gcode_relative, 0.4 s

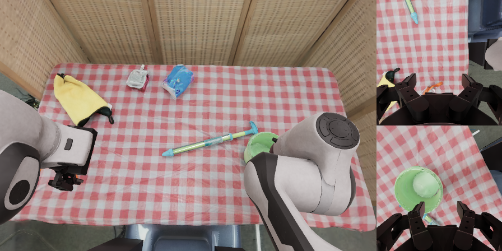R 393 -276 208, 4 -2 -100, -89 46 -5, 60. L 331 248 311, -1 0 -100, -100 2 1, 85. Camera 243 -29 861, 36 2 -93, 7 -100 1

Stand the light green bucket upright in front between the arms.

T1 G91 G1 X3.9 Y7.3 Z-54.9 A0.0 B0.1 C-4.9 S49.9
